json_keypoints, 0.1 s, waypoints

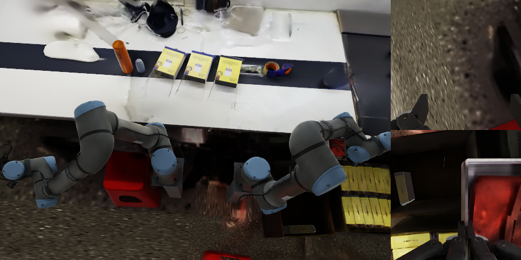R 123 -701 93, 3 10 -99, 100 -3 3, 3. L -99 943 111, 9 46 -88, 95 -31 -7, 88. Camera -328 45 1475, 37 3 -93, 8 -100 0
{"right": {"points": [119.0, -713.6, 212.5, 111.0, -700.7, 92.9, 134.3, -701.5, 93.5]}, "left": {"points": [-109.9, 887.2, 216.8, -47.8, 926.0, 107.5, -149.7, 959.8, 114.6]}}

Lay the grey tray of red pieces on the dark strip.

{"right": {"points": [234.3, -737.5, 212.7, 228.2, -723.9, 93.2, 248.1, -724.5, 93.8]}, "left": {"points": [-110.6, 887.3, 216.9, -48.3, 925.5, 107.6, -149.8, 960.4, 114.8]}}
